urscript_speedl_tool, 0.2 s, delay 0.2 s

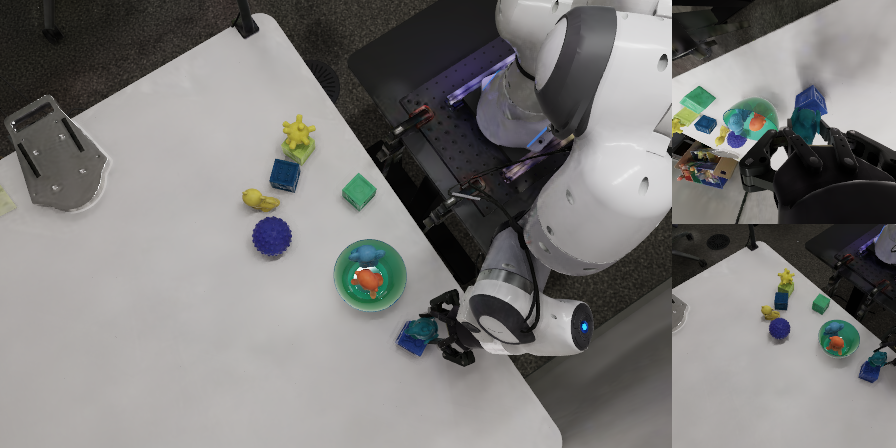R 183 1100 17, -50 86 1, 23 15 -96, 50. Camera 1212, 0 98 20, 100 0 0

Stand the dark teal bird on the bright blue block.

speedl(in_tool([0.002, 0.004, 0.002, 0.00, 0.00, 0.00]), a=5)
rq_move(226)
